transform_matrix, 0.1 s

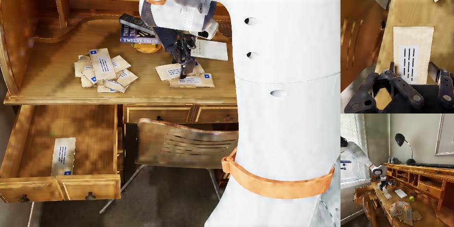R 599 -102 67, 0 0 -100, 100 4 0, 69. Camera -70 233 713, 58 -29 -76, -32 -94 11
matrix: -0.038 0.999 0.002 0.599 0.999 0.038 0.000 -0.102 0.000 0.002 -1.000 0.067; gripper: 0.069

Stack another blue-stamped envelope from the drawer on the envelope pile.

matrix: 0.102 0.995 -0.003 0.603 0.995 -0.102 -0.005 -0.132 -0.005 -0.003 -1.000 0.056; gripper: 0.040
